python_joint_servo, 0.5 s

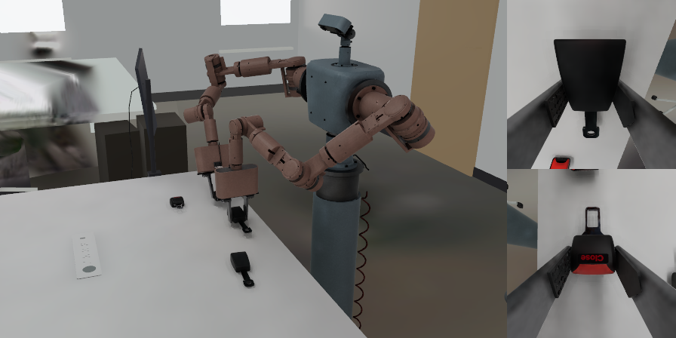R joints -11 57 -6 -89 98 54 -38, 403 -178 46, 1 48 -88, 100 -4 -1, 51. L joints -134 -114 159 -69 -35 106 12, 396 15 31, -1 1 -100, -100 -2 1, 49. Camera 943 1679 850, -32 -88 -34, -94 34 0
right.servo_j([-0.198, 0.994, -0.113, -1.547, 1.715, 0.941, -0.662])
right.gripper.move(0.051)
left.servo_j([-2.346, -1.997, 2.773, -1.205, -0.610, 1.849, 0.209])
left.gripper.move(0.049)

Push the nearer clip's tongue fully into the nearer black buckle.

right.servo_j([-0.255, 1.060, -0.075, -1.504, 1.697, 0.929, -0.686])
right.gripper.move(0.010)
left.servo_j([-2.417, -1.998, 2.884, -1.124, -0.720, 1.739, 0.184])
left.gripper.move(0.005)
